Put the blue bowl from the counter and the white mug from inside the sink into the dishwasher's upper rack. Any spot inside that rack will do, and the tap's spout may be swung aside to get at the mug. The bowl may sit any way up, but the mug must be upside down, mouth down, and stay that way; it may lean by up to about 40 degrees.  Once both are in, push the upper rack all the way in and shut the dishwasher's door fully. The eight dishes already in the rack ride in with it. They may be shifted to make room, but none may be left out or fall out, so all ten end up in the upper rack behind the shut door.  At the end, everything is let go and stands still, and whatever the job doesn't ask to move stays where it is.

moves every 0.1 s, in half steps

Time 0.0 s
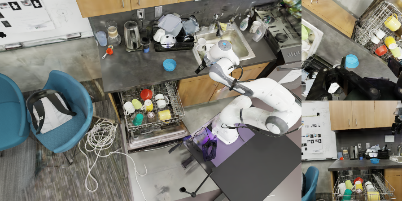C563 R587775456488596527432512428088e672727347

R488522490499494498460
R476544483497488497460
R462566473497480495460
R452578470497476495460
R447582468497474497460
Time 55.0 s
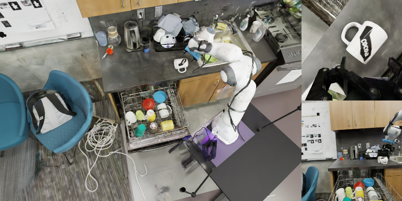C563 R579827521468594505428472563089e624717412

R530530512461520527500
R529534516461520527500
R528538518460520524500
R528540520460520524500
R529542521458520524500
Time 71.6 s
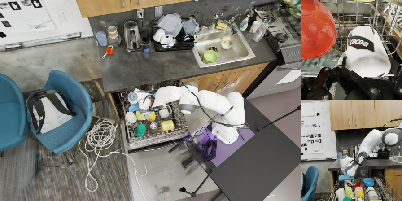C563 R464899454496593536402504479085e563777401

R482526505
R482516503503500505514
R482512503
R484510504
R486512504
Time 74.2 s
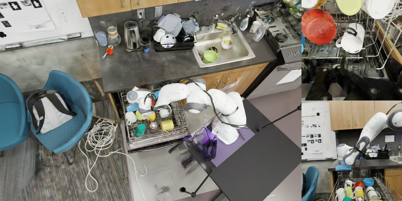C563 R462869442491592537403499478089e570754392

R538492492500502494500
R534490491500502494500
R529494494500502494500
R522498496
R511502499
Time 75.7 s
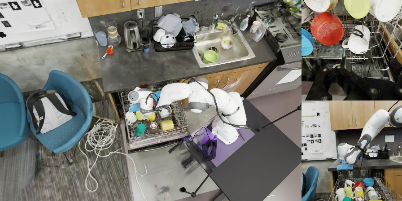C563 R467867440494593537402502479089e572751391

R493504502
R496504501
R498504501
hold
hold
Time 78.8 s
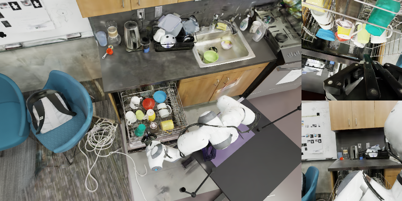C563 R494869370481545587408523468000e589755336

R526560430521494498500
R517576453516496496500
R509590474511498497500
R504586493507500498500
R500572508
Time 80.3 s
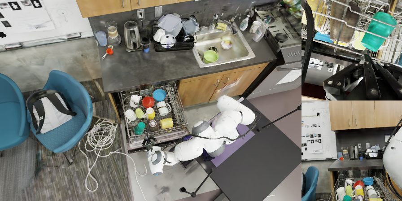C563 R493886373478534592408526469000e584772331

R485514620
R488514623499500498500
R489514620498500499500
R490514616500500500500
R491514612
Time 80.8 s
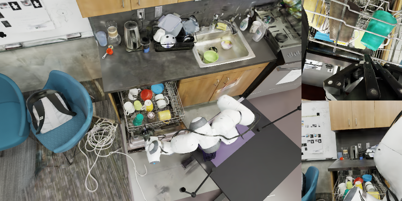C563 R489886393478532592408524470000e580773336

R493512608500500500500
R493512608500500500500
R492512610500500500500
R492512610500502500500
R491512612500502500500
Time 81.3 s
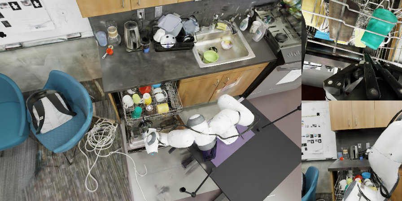C563 R485886410478529593407523471000e575775341

R491512614499502502500
R489514613499502502500
R489514613502502501500
R487516613502502501500
R487516613
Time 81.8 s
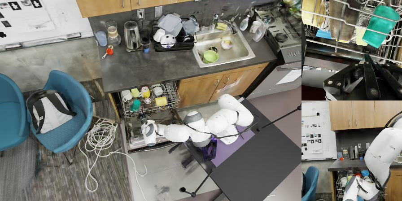C563 R482885429478526594406521472000e571778347

R485518612500500500500
R485518614500500500500
R485516612499500502500
R485516614
R485516614
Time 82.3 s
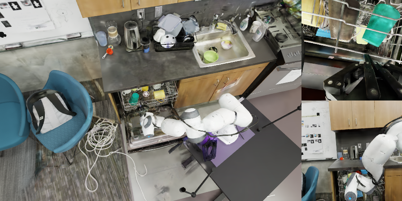C563 R478885447477523595406519473000e567783355

R485516614
R485516614
R485516614
R485516614
R485518614
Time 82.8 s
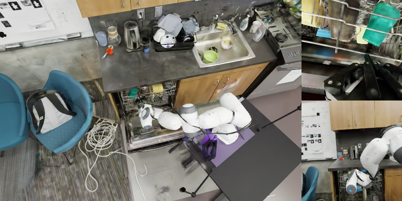C563 R474885465478523595405518473000e563787365

R485518612
R485518604
R489518582498500493500
R491518568498500493500
R493518556498498493500
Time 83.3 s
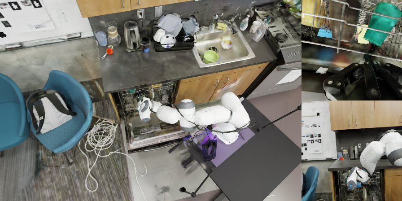C563 R472885480478522595405517475000e561792374

R493518540496498493500
R494518538496498493500
R494518536494498492500
R494518538494498492500
R497518532494498492500
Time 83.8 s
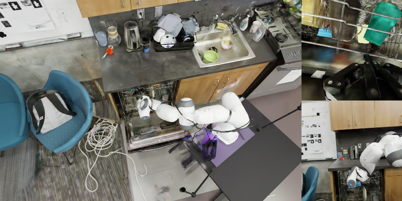C563 R470885484479521595405517475000e561794378

R498518531494498492500
R498518529494498492500
R499518527494498492500
R499518527494498492500
R499518527493498494500
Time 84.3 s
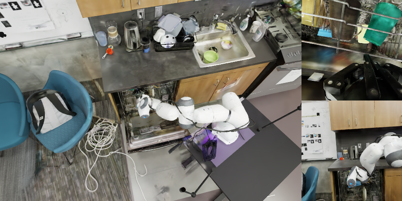C563 R470885487479521595405517475000e561795380

R499518527493498494500
R499518525493498494500
R500518521494498492500
R501516517494496492500
R502516515494496492500e499496525
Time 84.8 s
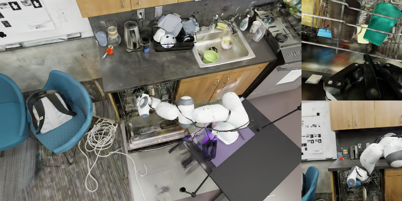C563 R469885489478521595405517475000e561796382

R503516513494498492500e500496523
R504516514493498494500
R505516512493500496500
R506512510495500496500
R505508504
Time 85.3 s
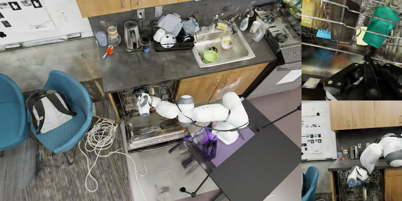C563 R469887490477523595406519473000e560796384

R505506504
R505504504
R505502504
R505502504
R505502504
R505502504
R505502504
R505500504
R505500504
R505500504
R505500504
R505500504
R510502478
R517502453
R523502425
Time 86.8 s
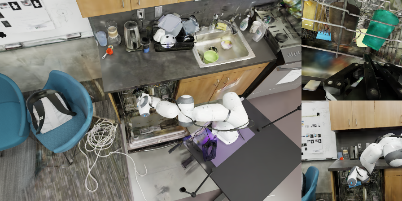C563 R470889489478525594406519473000e561796383

R526498399
R531492384
R536486379501504502500
R543486383501506502500
R548486389499506502500
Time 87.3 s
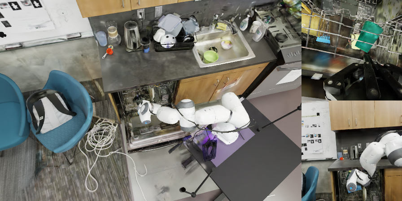C563 R471892471476527593407521470000e561792373

R551488392497508503500
R554490395497508503500
R554492395495508503500
R556494397495510503500
R556496397493510502500
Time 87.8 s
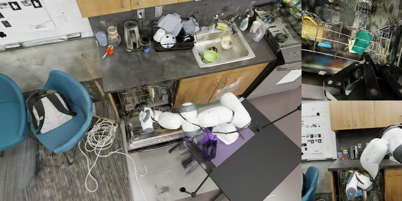C563 R475895453475533591407520468000e563787365

R557496400493510502500
R557496400494510500500
R559496402494510500500
R559496402494508500500
R559496402494508500500
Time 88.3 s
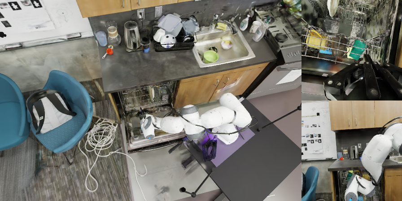C563 R479900435476540588408519466000e566782358

R560496405496508501500
R559496407496510501500
R559498407496510501500e522460465
R559498407494510500500e522460467
R561500409494510500500
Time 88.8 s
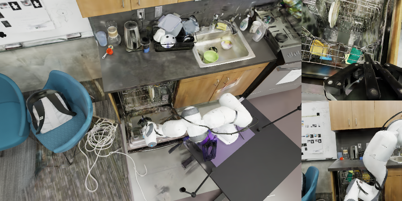C563 R483904417477547585408518465000e568778354

R560498411494510500500
R562498412496510499500
R562500412496510499500
R564502412496508499500
R564502414497508497500
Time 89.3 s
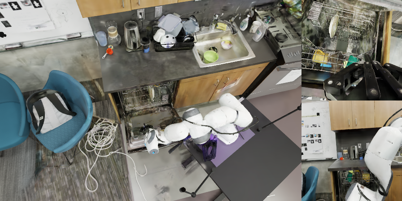C563 R487907400478554581408516464000e570775351

R563502416497508497500
R563502418497508497500
R563502418497508497500
R564504418499508498500
R564504418499508498500
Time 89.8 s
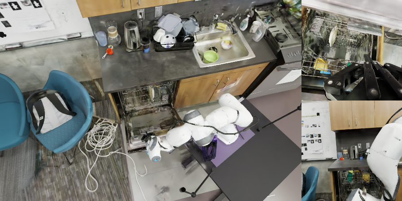C563 R492911382478561577408515463000e572774347

R563506418499508498500
R560508419499508498500
R558510421499508498500
R555516422499508498500
R553520423499508498500
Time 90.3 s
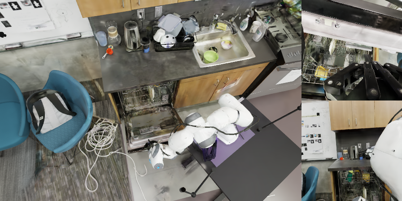C563 R497915365480567572409514462000e574774344

R552528425499508498500
R551538429501508498500
R549552435502508499500
R548564439503508497500
R544576446502508499500
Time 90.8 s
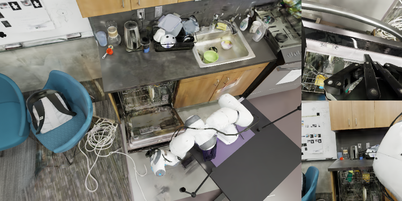C563 R502921350482572567409513461000e575778341

R541586451504508499500
R538592461506508500500
R536596469506506500500
R532576482508506500500
R531570486508506500500
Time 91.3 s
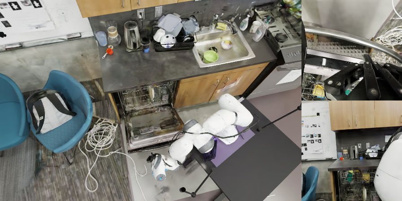C563 R504935342483575564409513461000e574790339

R529560487510508501500
R530556488510508501500
R532552490510506501500
R532540497510506501500
R532534498510506501500
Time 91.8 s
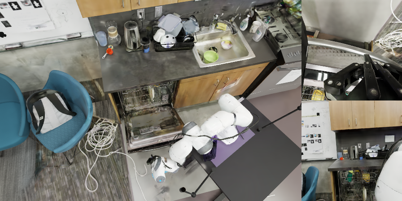C563 R504942339483575563409512461000e575798339

R534530499510506501500
R534528499510506501500
R535530500511506499500
R537530500511506499500
R537530500511504499500
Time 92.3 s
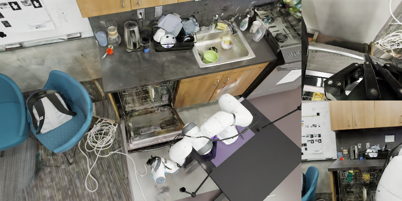C563 R504946338483576563408511462000e575802339

R537526502511504499500
R536520504511504499500
R536516506511504499500
R536512506511504499500
R536510506511504499500
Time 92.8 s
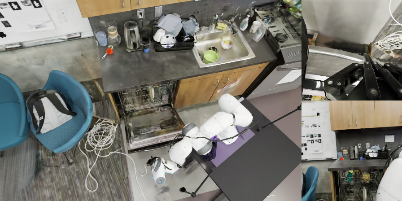C563 R504947337483576563408511462000e576804339

R536510506511504499500
R532510505511504499500
R519506505508502500500
R505502505
R494498507
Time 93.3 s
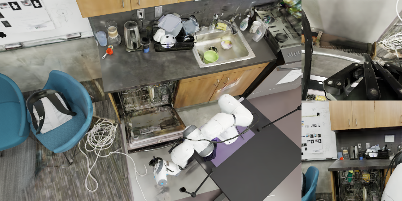C563 R509949338485573567408514463000e578806337

R492496506
R495496503
hold
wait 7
R500520516
R495538532
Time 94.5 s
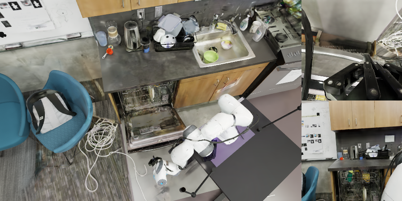C563 R508949339485572567408514464000e578807337

R490560549
R483576560
R477580560
R471578558495496503500
R470552548497494503500
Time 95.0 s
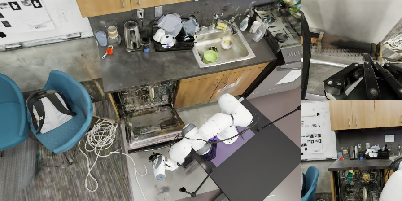C563 R509960350488572568407515467000e576815342

R469526537498492501500
R470504525498492501500
R473490515498490501500
R474476518498490501500
R479464523498490499500
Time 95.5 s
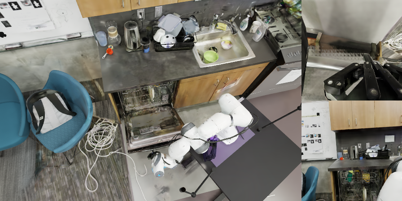C563 R506961354487573567407513467000e575816344

R480438540498492499500
R477412558501492498500
R472380584501494498500
R468354605
R475374595
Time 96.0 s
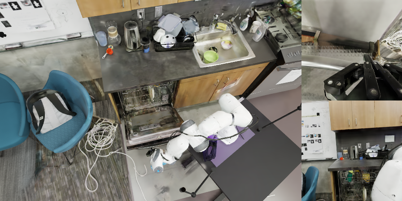C563 R502951359486575564407512465000e572803345

R482368607
R487368613501494496500
R489366621499494496500
R495394598499494496500
R495390607499494496500
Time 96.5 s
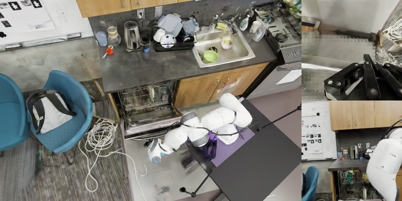C563 R498932375485575564407511466000e569784350

R493388612500494494500
R492384624500494494500
R489380636498494493500
R495408607499494496500
R495410607497494495500
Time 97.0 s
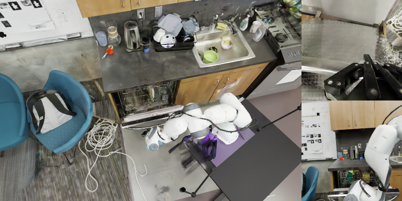C563 R494915394486576564407511466000e568770358

R497422593497492495500
R495428586495492495500
R493432583495492496500
R492434581495492496500
R490436580495492496500
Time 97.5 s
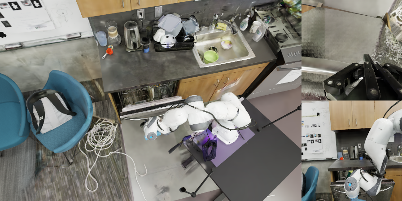C563 R491904410487576564406512467000e569762366

R491438576495492496500
R489440576495490496500
R490442574495490496500
R489444576495490496500
R489446576495490496500
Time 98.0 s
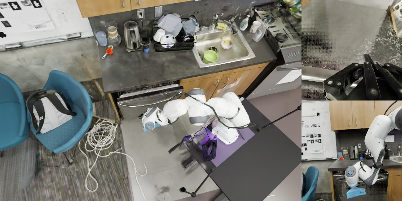C563 R488894426488577562407512466000e570756375

R487448577494492498500
R486452579494492498500
R484454581494492498500
R482458580494492498500
R482470557496492499500
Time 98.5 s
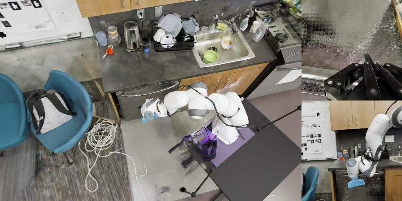C563 R486887441488578561407512466000e571752383

R482474549496492499500
R480480540496492499500
R481480538496492499500
R483484532496492499500
R484486529494492498500
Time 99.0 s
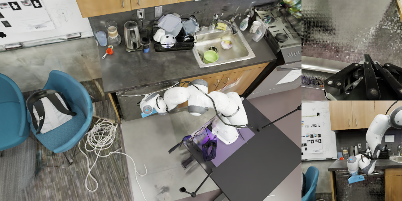C563 R484883449488578561407512465000e571752387

R485488525494494498500
R484490520494494498500
R485490517496494499500
R487492511496492499500
R489494509496492499500
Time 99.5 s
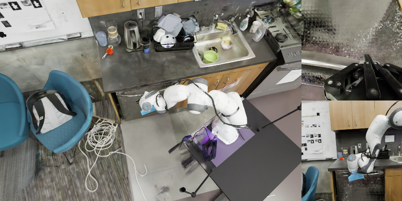C563 R483882453488579560407512465000e571752390

R489496509496492499500
R489498511496494499500
R488498513496494499500
R487498509498494499500
R488500505498494499500
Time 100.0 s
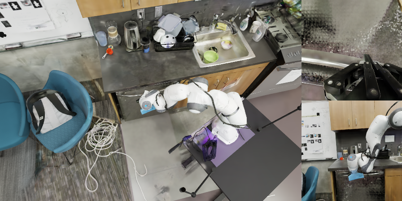C563 R483882455488579560407512465000e571752391

R489500503498494499500
R489500503498494499500
R489500503498494499500
R489500503498494499500
R491500504498494499500
R493502504
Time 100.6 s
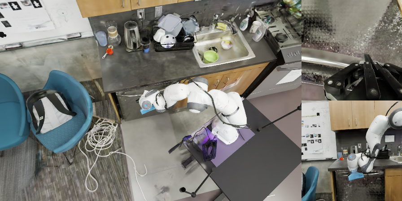C563 R482882455487580559408512463000e571752392

R496502505
R496500505
R498500506
R498500506
R498500506
R498500506
R498500506
R498500506
R498500506
R500500506
R500500506
R500498506
R506486487
R510474465
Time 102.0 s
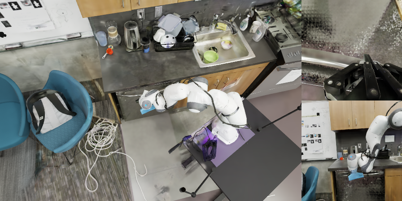C563 R481882455486580558408512462000e572752392

R516450442500500500540
R523426419500500500540
R532406409501502498540
R545394405501502498540
R551404415499504496540
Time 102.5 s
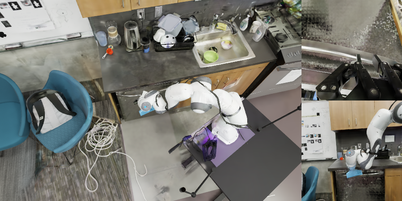C563 R478870447484579559409511461036e575745388

R556420426497504495540
R553450444497504495540
R549474458497502495538
R545490465497502495529
R542496468498502493520
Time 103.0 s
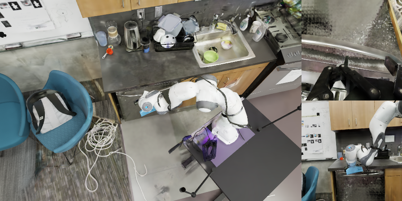C563 R481862442484579559408510462078e581739387

R538496469499502496510
R534494468
R531494471
R524494480
R515496490
